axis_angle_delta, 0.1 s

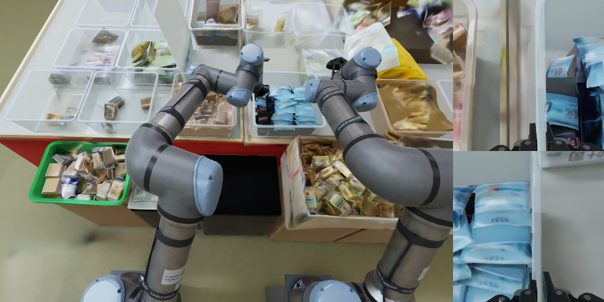R 761 -410 164, 26 13 -96, 0 -99 -14, 11. L 762 -120 168, 26 -13 -96, 0 -99 13, 11. Camera 37 -8 999, 48 0 -88, 2 -100 1

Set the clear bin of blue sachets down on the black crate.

right position: 0.0 0.0 0.0; gripper: 0.0
left position: 0.0 -0.1 0.2; rotation: -0.52 -0.82 -0.25 0.2; gripper: 0.0
